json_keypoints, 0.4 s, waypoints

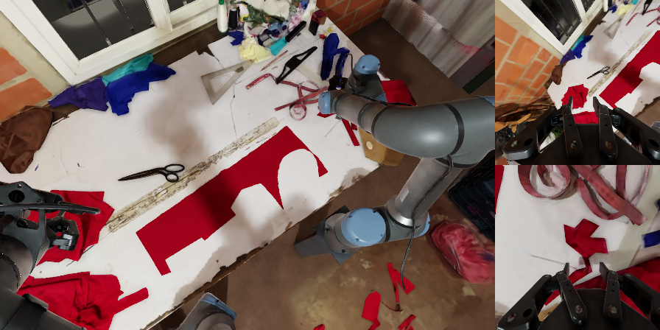R 410 -674 27, 0 0 -100, 52 -85 0, 65. L 373 275 622, 59 1 -81, -60 -66 -45, 45. Camera 102 30 1112, 28 -19 -94, -56 -83 0
{"right": {"points": [409.7, -673.7, 147.1, 388.0, -638.0, 26.9, 432.2, -710.1, 27.2]}, "left": {"points": [302.5, 274.0, 718.7, 353.7, 254.1, 607.2, 392.7, 296.5, 636.3]}}

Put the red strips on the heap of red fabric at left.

{"right": {"points": [410.3, -672.1, 128.8, 388.5, -636.4, 8.7, 432.5, -708.3, 8.9]}, "left": {"points": [302.4, 274.1, 718.6, 353.6, 254.0, 607.1, 392.8, 296.6, 636.2]}}
